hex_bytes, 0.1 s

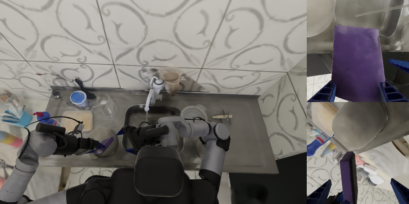R -142 867 236, -73 68 7, 45 55 -71, 90. L -248 863 199, 55 82 15, 80 -57 18, 59. Camera 1128, 2 88 48, 100 -2 0

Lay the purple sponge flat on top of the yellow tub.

7FD7FD7EC8008008002188007FB7F080F80C8047A9
